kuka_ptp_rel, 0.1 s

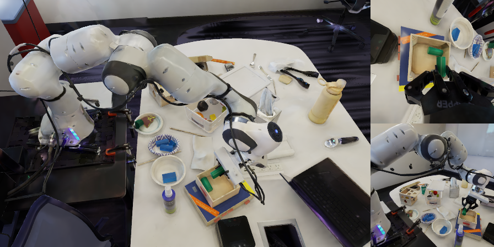R joints -23 62 0 -72 0 110 -51, 571 -248 126, -39 15 -91, -39 87 31, 29. Camera 353 -753 1087, 9 62 -78, 99 -14 0

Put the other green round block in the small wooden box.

PTP_REL {A1 0.00, A2 0.45, A3 0.01, A4 0.08, A5 0.00, A6 0.39, A7 0.00}
GRIP(0.1)
